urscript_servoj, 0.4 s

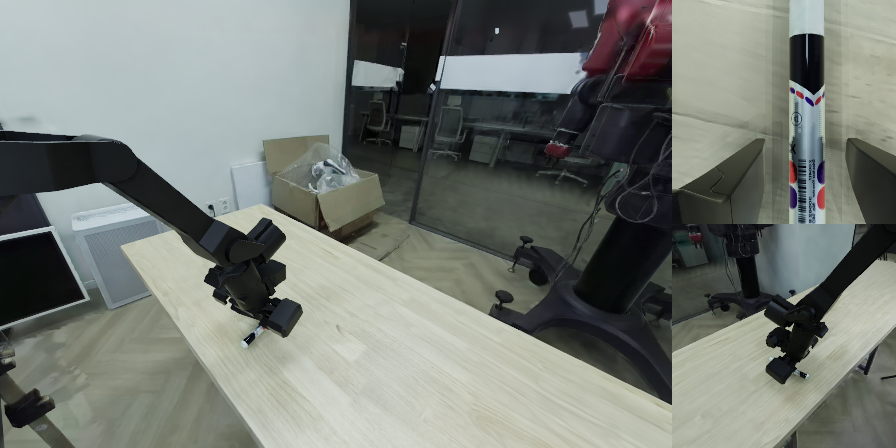R joints 11 131 76 -17 0 0, 450 90 15, 31 6 -95, 19 -98 0, 34. Camera 219 -275 462, 69 56 -45, 65 -76 5
servoj([0.1976, 2.2796, 1.3268, -0.2956, -0.0008, 0.0022])
rq_move(154)

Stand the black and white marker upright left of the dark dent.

servoj([0.1981, 2.4894, 1.7918, -0.8480, 0.0031, 0.0026])
rq_move(155)
